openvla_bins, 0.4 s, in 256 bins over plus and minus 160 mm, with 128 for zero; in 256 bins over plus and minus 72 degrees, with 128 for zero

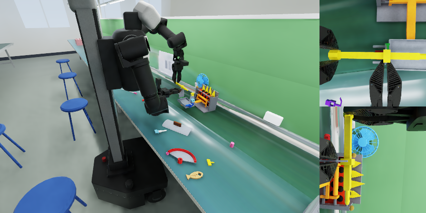R 169 -138 1212, 92 -21 34, 40 44 -80, 3. L 146 -209 1281, -1 88 48, -92 19 -36, 18. Camera 647, 0 -86 -51

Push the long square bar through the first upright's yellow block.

128 128 128 128 128 128 0 131 131 122 128 128 128 8
